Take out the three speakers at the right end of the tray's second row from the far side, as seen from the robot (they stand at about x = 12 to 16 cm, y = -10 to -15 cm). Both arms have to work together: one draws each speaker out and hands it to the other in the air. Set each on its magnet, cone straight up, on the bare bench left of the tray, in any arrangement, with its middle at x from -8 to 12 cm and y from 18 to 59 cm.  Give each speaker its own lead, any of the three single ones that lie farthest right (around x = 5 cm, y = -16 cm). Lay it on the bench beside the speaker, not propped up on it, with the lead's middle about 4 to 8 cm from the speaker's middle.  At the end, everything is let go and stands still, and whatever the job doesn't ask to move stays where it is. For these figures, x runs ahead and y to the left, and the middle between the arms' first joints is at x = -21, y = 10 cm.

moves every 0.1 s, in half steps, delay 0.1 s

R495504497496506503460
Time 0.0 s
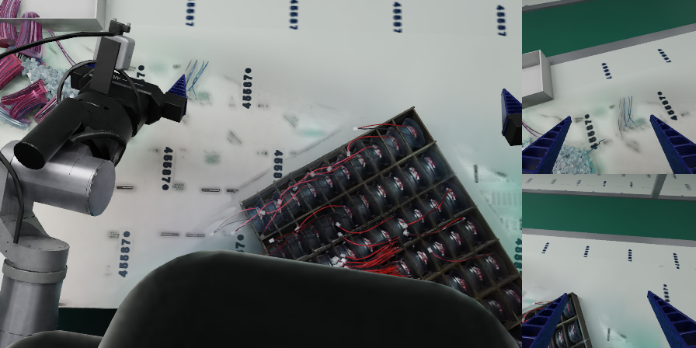C578 R596665310492560580600502508104e604635194 L462697333526560576594500467103e431660217

R493510495491510504460
R482516491485514505460
R480520490481520508464
R471524487478526511477
R471528485472532512491
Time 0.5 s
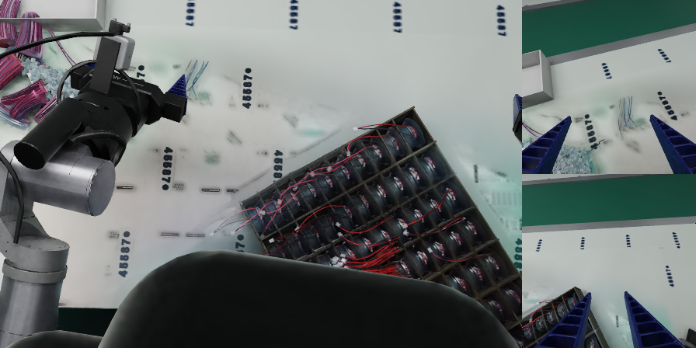C578 R593670308501570572599507492040e603637200 L462697333526560576594500467103e431660217

R464530485470532514500
R466532484470534514500
R468536482468534513500
R468534482468534513500e494490571
R468534482468536514500e497482566
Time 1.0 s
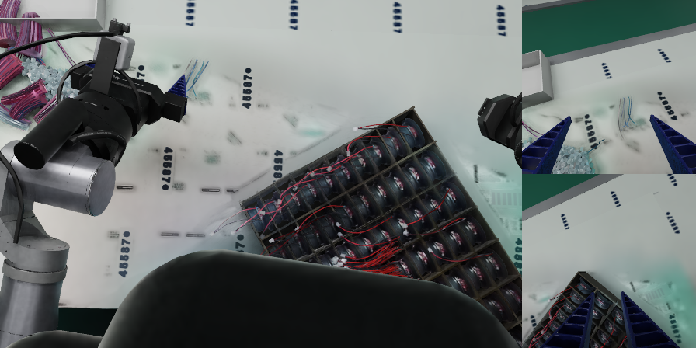C578 R585679302510588547589513457036e598640218 L462697333526560576594500467103e431660217

R474534481468534513500
R470536482468534513500
R468536482468536513500
R472536481468534513500e503468548
R480536482470532512500
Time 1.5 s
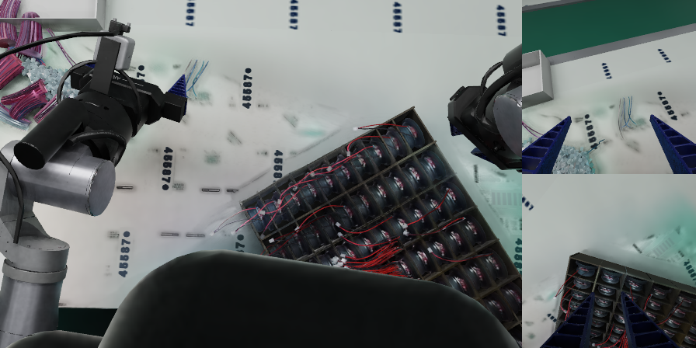C578 R576688297508598516568506427036e595637233 L462697333526560576594500467103e431660217

R483548487477526509500
R483560487481520508500
R490552492489510504500e508488509
R497538496496504501500e519478504
R508518498
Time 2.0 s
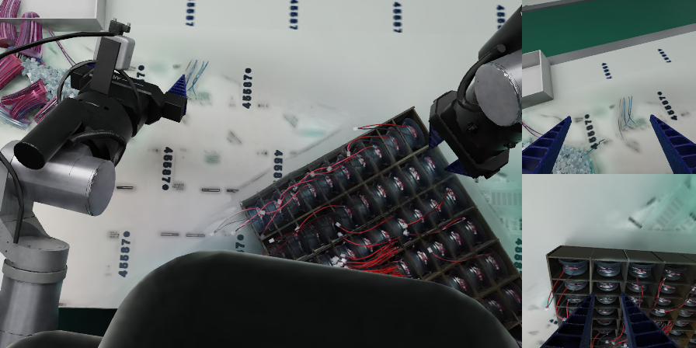C578 R572700294502600499554498416036e594635238 L462697333526560576594500467103e431660217

R502506498
hold
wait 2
R500512502
R500522502
R498534502498502498500
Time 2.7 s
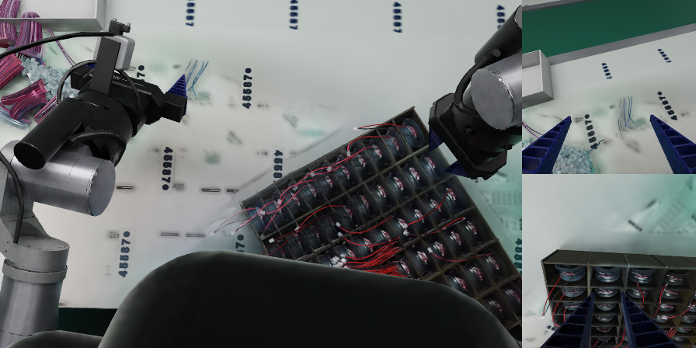C578 R572702295503600499554498416036e595634238 L462697333526560576594500467103e431660217

R498540500e502492510
R498538500e506488509
R506532499
R502524498
R501518496
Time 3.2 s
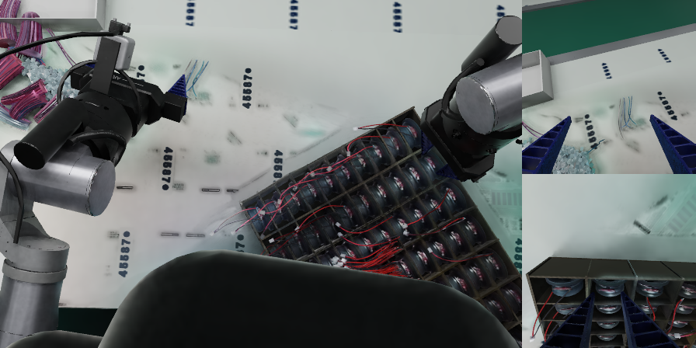C578 R572711295503600498553497415036e594634239 L462697333526560576594500467103e431660217

R499510496
R498506498
hold
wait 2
R496500501486500493495
R496498503475500485495
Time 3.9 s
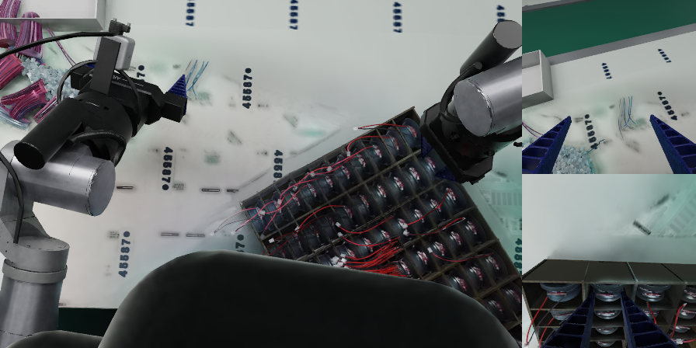C578 R572713294504600495553494415034e593634240 L462697333526560576594500467103e431660217

R498494509484498489495
R500496508497500496495
R499498506502500500495
R499498504
hold
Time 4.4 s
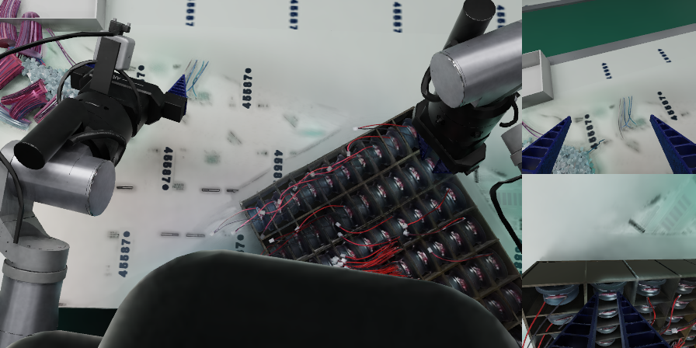C578 R572712295510598486553483417025e588632248 L462697333526560576594500467103e431660217

hold
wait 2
R500484502502500502475 L500500500500500500468
R500470502502500502475 L500500500500500500468
R502444498500502500476 L500500500500500500482e467494507
R502426498e529458511 Le457492511
